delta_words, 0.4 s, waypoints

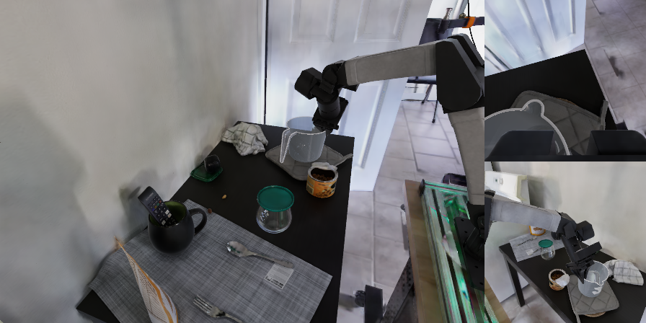R 253 436 775, 34 71 62, 81 11 -57, 5. Camera 558, -2 57 82, 100 3 0

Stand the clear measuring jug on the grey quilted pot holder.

R right 2 down 6 away 3 tipaway 1 cw 2 close 5
